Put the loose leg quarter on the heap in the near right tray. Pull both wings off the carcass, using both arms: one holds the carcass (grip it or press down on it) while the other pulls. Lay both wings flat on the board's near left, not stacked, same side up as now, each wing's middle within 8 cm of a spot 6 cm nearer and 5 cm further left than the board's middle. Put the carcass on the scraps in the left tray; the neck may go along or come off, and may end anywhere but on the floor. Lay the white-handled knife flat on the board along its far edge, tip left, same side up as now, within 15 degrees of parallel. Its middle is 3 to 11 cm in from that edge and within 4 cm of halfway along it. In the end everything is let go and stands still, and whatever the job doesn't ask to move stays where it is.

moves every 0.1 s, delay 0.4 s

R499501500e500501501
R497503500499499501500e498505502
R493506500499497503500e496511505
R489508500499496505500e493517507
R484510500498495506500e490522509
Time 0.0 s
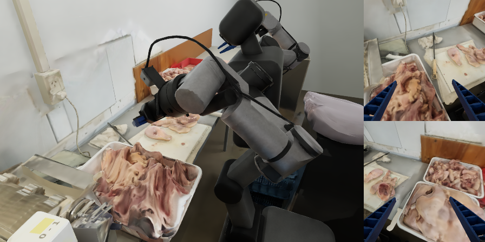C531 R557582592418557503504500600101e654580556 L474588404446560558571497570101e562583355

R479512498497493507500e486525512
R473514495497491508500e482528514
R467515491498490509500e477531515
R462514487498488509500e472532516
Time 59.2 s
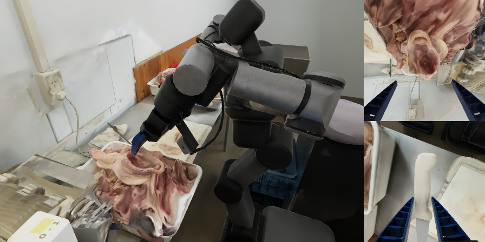C531 R522640538507596527501527404033e551548571 L474597383455587522455500411100e570554359

hold
hold
R498500499500499500490e499500499
R492503496499495499490e495502496
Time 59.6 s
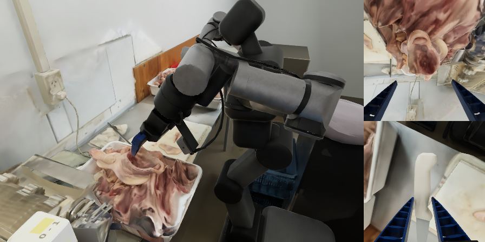C531 R520639537505596527503527404033e549545568 L474597383455587522455500411100e570554359

R482507491498490499490e490504492
R474511487498486500490e486506489
R468513485498482500490e483509486
R464515482498479500490e481511483
R460518480498477500490e480512481
R458519478498475500490e479514478
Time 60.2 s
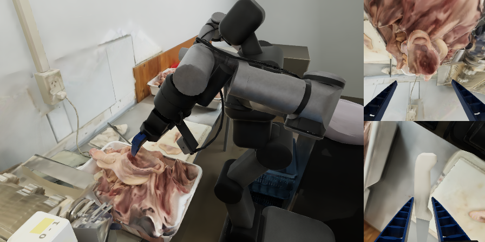C531 R515641535503596526514526404033e547546566 L474597383455587522455500411100e570554359

R458519478499474501490e480515477
R460519478501474501490e481516477
R463518478502475501490e483516476
R466517478501476502490e486515478
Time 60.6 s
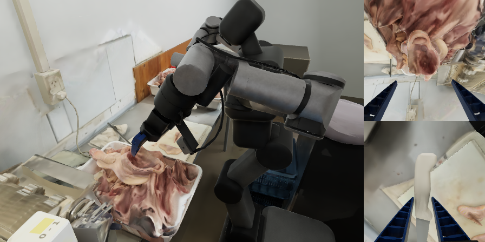C531 R500647527495597523544523413033e539551559 L474597383455587522455500411100e570554359

R471515481502479502490e489513481
R477512485502483501490e491512483
R483509488501487501490e494509487
R489505494501493501490e496505493
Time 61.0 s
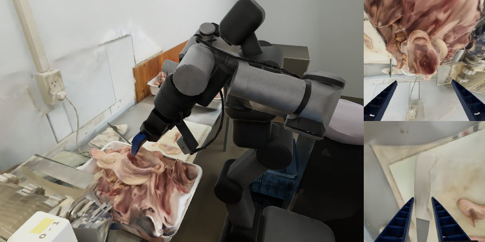C531 R482655517484597520576525440033e532557549 L474597383455587522455500411100e570554359

R496503498e498503496
hold
hold
hold
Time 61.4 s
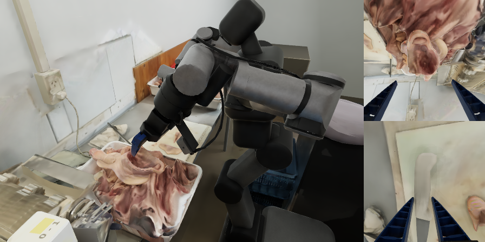C531 R475658512479596518586527456033e529560544 L474597383455587522455500411100e570554359

hold
R499504500
R499508499
R500511499
R500511500e499515504
R500511501e500517505
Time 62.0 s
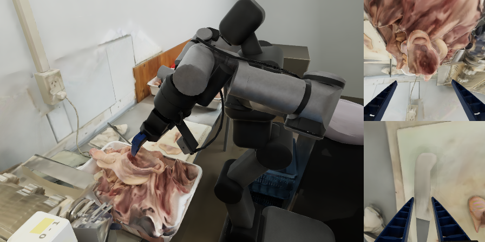C531 R475659512479596518586528456033e529561543 L474597383455587522455500411100e570554359

R502511499
R501506500
R500502499
R500501500500500500517
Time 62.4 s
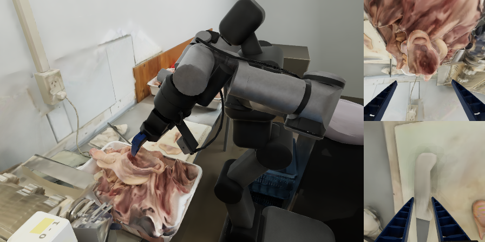C531 R474663512478596519586528457033e528565543 L474597383455587522455500411100e570554359

R500500499500500500517
R500500500500500500515
hold
hold
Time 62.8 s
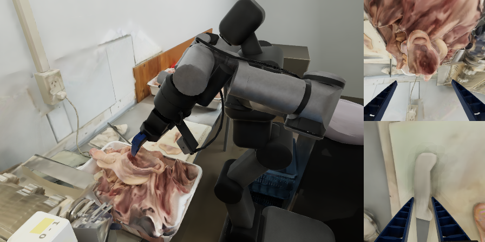C531 R475665512479596518586528457034e528567543 L474597383455587522455500411100e570554359

hold
hold
R503486497
R506472494
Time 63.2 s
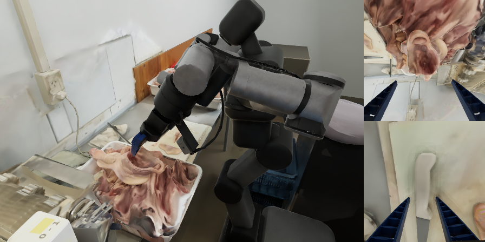C531 R475665512479596518586528457049e528566544 L474597383455587522455500411100e570554359

R508455494
R510447497
R509443498
R509444498
R507454498
R505463499
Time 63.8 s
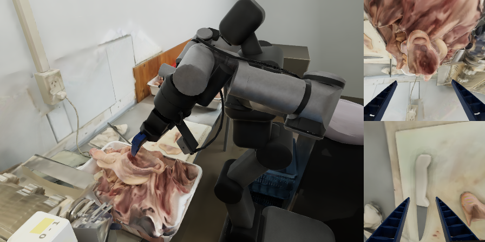C531 R478653510479596519586527456049e530560545 L474597383455587522455500411100e570554359

R503481500
R501493500e503491499
Re502495499
hold
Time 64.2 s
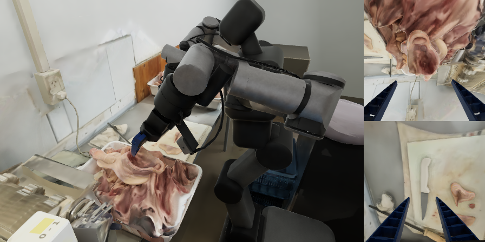C531 R482632510479596518586527456049e534548547 L474597383455587522455500411100e570554359

hold
hold
hold
hold
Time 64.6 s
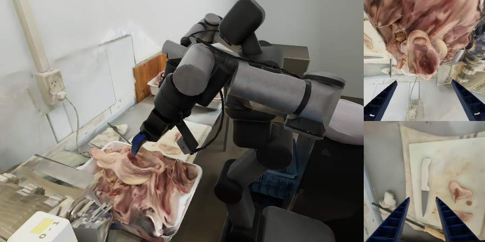C531 R482630509479596518586527456049e535545547 L474597383455587522455500411100e570554359

hold
hold
hold
hold
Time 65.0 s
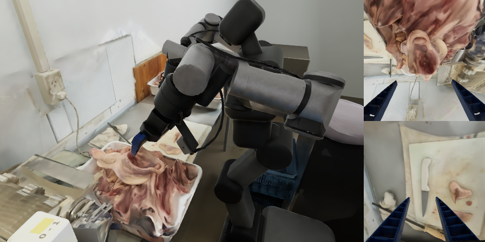C531 R482630510479596518586527456049e535545547 L474597383455587522455500411100e570554359

hold
hold
hold
hold
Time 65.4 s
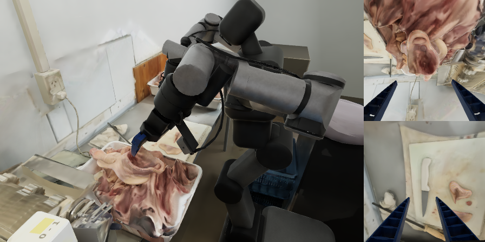C531 R482630510478596518586528457049e535545547 L474597383455587522455500411100e570554359

done
